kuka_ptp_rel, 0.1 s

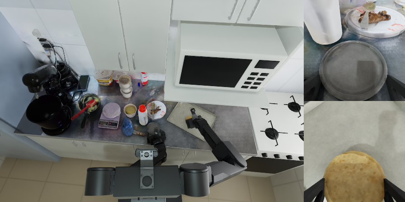R joints -25 50 41 -87 -55 -5 45, 478 -332 44, 54 17 -82, 30 -95 0, 75. L joints 9 12 -55 72 10 69 -14, 406 -48 12, 89 20 -41, 22 -98 1, 91. Camera -117 -19 1274, 54 -1 -84, -3 -100 0

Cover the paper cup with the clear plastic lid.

R: PTP_REL {A1 0.01, A2 0.04, A3 0.00, A4 0.07, A5 -0.04, A6 0.08, A7 -0.02}
L: PTP_REL {A1 -0.05, A2 -0.02, A3 0.02, A4 -0.03, A5 0.15, A6 -0.06, A7 0.33}
L: GRIP(87.9)
